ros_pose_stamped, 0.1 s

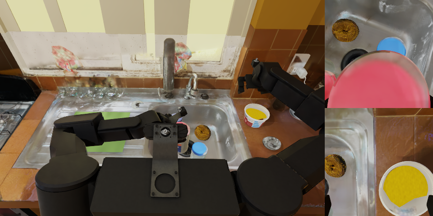R 532 -386 337, 38 -2 -92, -2 -100 1, 99. L 348 -62 257, 27 -64 -71, -92 -39 0, 71. Camera -185 6 907, 72 1 -69, 1 -100 1
right_pose: {position: {x: 0.5322, y: -0.3865, z: 0.3374}, orientation: {x: 0.981, y: -0.009, z: 0.194, w: 0.008}}
right_gripper: {position: 0.0993}
left_pose: {position: {x: 0.3480, y: -0.0621, z: 0.2571}, orientation: {x: 0.771, y: -0.512, z: 0.316, w: 0.207}}
left_gripper: {position: 0.0707}

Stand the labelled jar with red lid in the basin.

right_pose: {position: {x: 0.5324, y: -0.3863, z: 0.3376}, orientation: {x: 0.981, y: -0.009, z: 0.194, w: 0.008}}
right_gripper: {position: 0.1000}
left_pose: {position: {x: 0.3563, y: -0.0573, z: 0.2137}, orientation: {x: 0.750, y: -0.554, z: 0.290, w: 0.217}}
left_gripper: {position: 0.0576}
